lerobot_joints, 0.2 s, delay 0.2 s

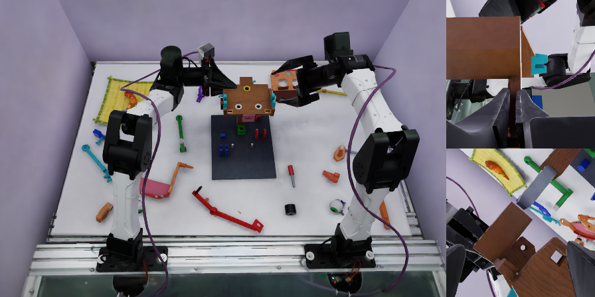R joints 5 111 108 -54 -33 78, 452 -136 234, 39 59 -70, -75 -24 -62, 81. L joints -15 126 96 30 75 -89, 443 9 250, 1 -100 -1, 1 -1 100, 8. Camera -164 54 954, 49 -2 -87, -2 -100 1
{"right_j1.pos": 5.4, "right_j2.pos": 110.5, "right_j3.pos": 107.7, "right_j4.pos": -53.6, "right_j5.pos": -33.1, "right_j6.pos": 78.3, "right_grip.pos": 99, "left_j1.pos": -15.0, "left_j2.pos": 126.0, "left_j3.pos": 95.6, "left_j4.pos": 30.1, "left_j5.pos": 74.6, "left_j6.pos": -89.3, "left_grip.pos": 10}

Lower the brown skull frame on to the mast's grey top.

{"right_j1.pos": 5.4, "right_j2.pos": 110.5, "right_j3.pos": 107.7, "right_j4.pos": -53.6, "right_j5.pos": -33.1, "right_j6.pos": 78.3, "right_grip.pos": 100, "left_j1.pos": -14.8, "left_j2.pos": 126.8, "left_j3.pos": 94.3, "left_j4.pos": 33.0, "left_j5.pos": 74.3, "left_j6.pos": -89.5, "left_grip.pos": 0}
